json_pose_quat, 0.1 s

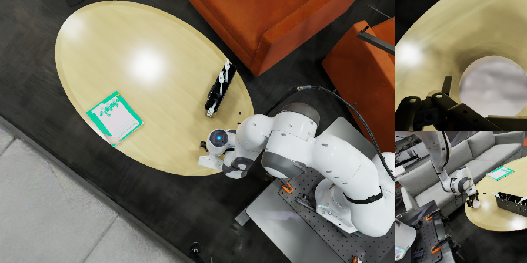R 476 173 29, 0 -1 -100, 87 50 0, 88. Camera 355 403 1536, 16 -15 -97, -70 -71 0
{"arm": {"position": [0.476, 0.173, 0.029], "rotation": [0.003, 0.501, 0.866, -0.003], "gripper": 0.088}}

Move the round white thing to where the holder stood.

{"arm": {"position": [0.476, 0.173, 0.082], "rotation": [0.003, 0.500, 0.866, -0.002]}}
